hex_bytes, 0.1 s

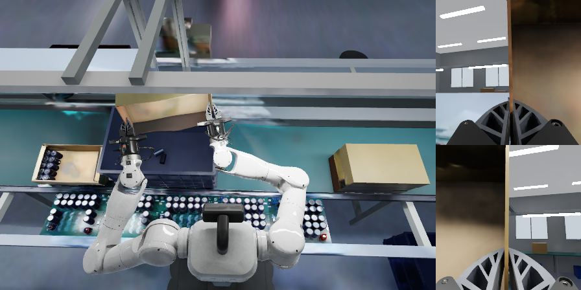R -45 780 726, -19 -39 90, 98 0 20, 3. L -407 787 646, -20 -31 93, 98 2 22, 3. Camera 1369, -1 84 55, 100 2 0

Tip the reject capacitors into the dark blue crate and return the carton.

7E78417EC7F578B7F7FFF7DC8428087EF79B7FAFF0
